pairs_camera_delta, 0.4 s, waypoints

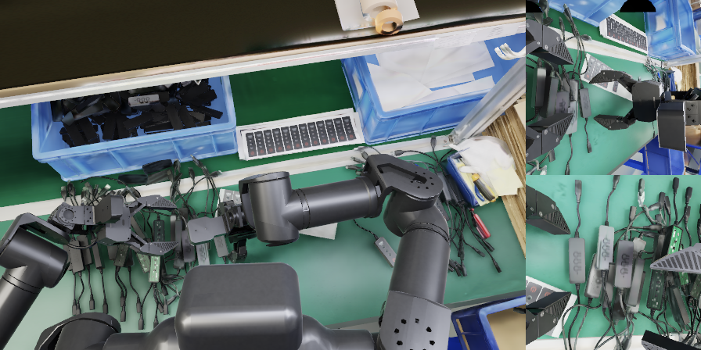R -88 153 1137, -26 35 90, -27 -92 28, 89. L -204 118 1071, 78 8 63, 12 96 -27, 78. Camera 1151, 0 -32 -95

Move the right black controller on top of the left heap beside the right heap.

R: position x=+0 y=+7 z=+13 rotation rx=+0.0 ry=-0.1 rz=+0.2 grip=+1 | L: position x=+0 y=+0 z=+0 rotation rx=+0.0 ry=-0.1 rz=-0.1 grip=-1
